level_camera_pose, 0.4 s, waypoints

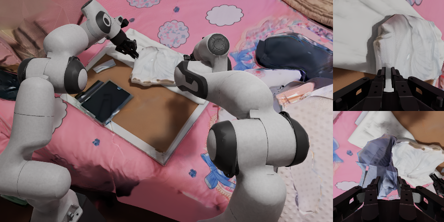R 123 970 831, -11 83 55, -98 1 -21, 30. L -158 1152 1008, 55 82 -14, 80 -57 -19, 10. Camera 1235, 0 86 51, 100 0 0
R531742458489583555402501479030 L460788502555582486580443481010

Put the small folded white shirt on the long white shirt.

R530743460489582556402501479000 L459791503554583486581444480000
